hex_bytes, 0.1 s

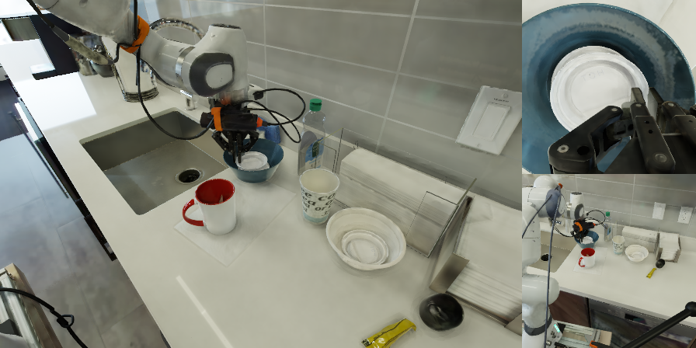R -86 444 648, -2 100 0, -99 -2 12, 11. Camera 497, -2 62 79, 100 4 0

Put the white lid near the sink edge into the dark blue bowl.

800800800800800800DFC
